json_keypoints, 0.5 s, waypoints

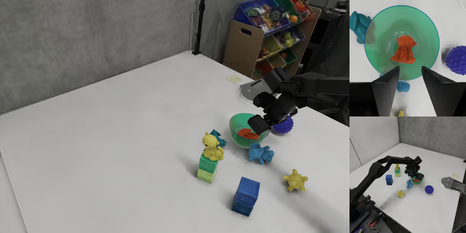R 543 -162 112, 30 -10 -95, -15 -99 6, 39. Camera 299 490 675, 57 -51 -65, -65 -76 2
{"arm": {"points": [506.4, -149.2, 225.8, 547.1, -132.5, 110.3, 538.5, -190.6, 113.9]}}

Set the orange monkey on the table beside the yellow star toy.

{"arm": {"points": [516.6, -162.2, 180.2, 556.6, -135.8, 66.1, 557.6, -196.0, 68.5]}}
